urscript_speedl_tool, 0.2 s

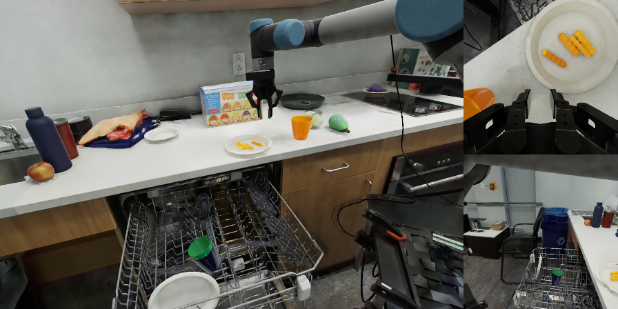R 107 255 824, 3 100 -5, -96 5 26, 26. Camera 366, -3 45 89, 100 7 0

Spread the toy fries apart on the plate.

speedl(in_tool([0.109, 0.144, 0.033, -0.06, -0.10, -1.17]), a=5)
rq_move(178)
